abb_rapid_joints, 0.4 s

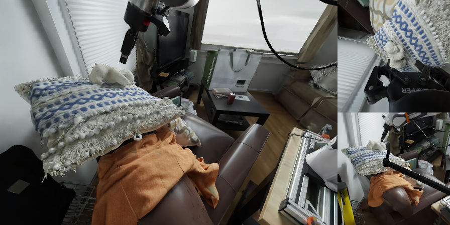R joints 16 30 14 -85 -6 141 -21, 716 377 587, 38 23 -90, -75 64 -15, 89. Camera 238 617 716, 56 -59 -58, -69 -72 7
MoveAbsJ [15.9,30.3,14.1,-85.3,-6.4,141.2,-20.9], vmax, fine, tool0;
g_MoveTo 88.8;

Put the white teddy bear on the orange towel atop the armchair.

MoveAbsJ [16.7,36.5,14.4,-76.4,-7.8,141.3,-24.6], vmax, fine, tool0;
